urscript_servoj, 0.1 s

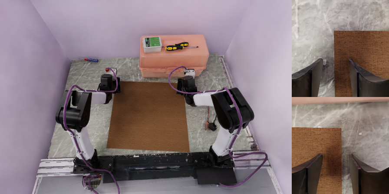R joints 17 109 49 23 17 13, 441 -217 29, 81 -7 -58, -8 -100 0, 46. L joints -11 115 56 23 -5 -3, 478 226 23, 81 -6 -59, -8 -100 -1, 46. Camera -82 22 875, 48 0 -88, -3 -100 -2
servoj([0.2945, 1.9088, 0.8500, 0.3968, 0.3004, 0.2208]) # right
rq_move(117) # right
servoj([-0.1872, 2.0019, 0.9730, 0.3933, -0.0956, -0.0505]) # left
rq_move(119) # left

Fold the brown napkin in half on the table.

servoj([0.2960, 1.9100, 0.8431, 0.3913, 0.3073, 0.2184]) # right
rq_move(119) # right
servoj([-0.1879, 1.9998, 0.9663, 0.3952, -0.0890, -0.0502]) # left
rq_move(121) # left
